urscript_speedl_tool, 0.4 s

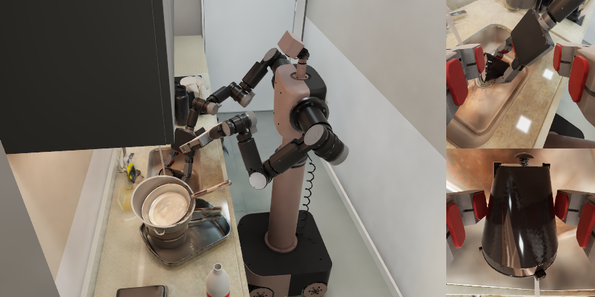R -252 1296 1610, -29 88 -37, 78 -1 -62, 89. L -139 1010 1527, -38 61 69, 77 -20 60, 104. Camera 1190, 0 56 83, 100 0 0

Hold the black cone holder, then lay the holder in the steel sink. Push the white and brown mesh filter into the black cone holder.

speedl(in_tool([0.006, 0.000, 0.024, 0.00, 0.00, 0.00]), a=5) # right
rq_move(163) # right
speedl(in_tool([0.000, 0.000, 0.000, 0.00, 0.00, 0.00]), a=5) # left
rq_move(0) # left
